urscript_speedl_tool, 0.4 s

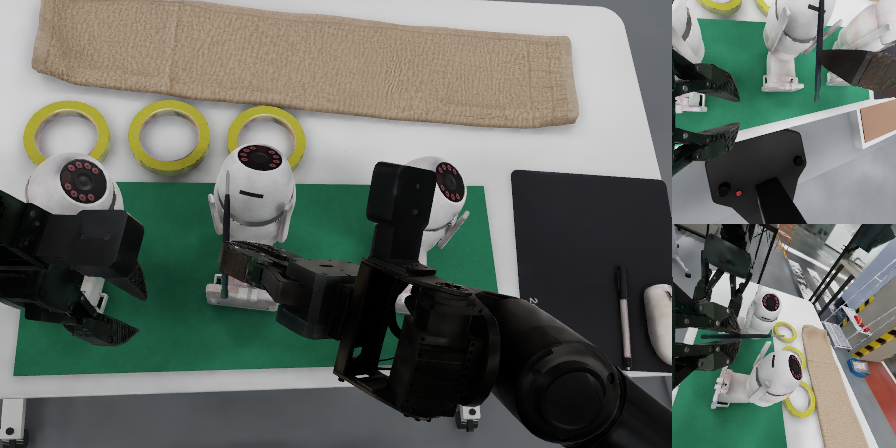R -11 641 211, -60 64 49, 78 59 19, 7. L -115 734 168, 45 89 -9, -14 -2 -99, 33. Camera 851, 13 93 35, 99 -14 0

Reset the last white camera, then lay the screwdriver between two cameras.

speedl(in_tool([-0.007, 0.008, 0.034, -0.29, 0.09, -0.66]), a=5) # right
rq_move(255) # right
speedl(in_tool([-0.088, 0.018, -0.034, -0.04, 0.02, 0.04]), a=5) # left
rq_move(166) # left
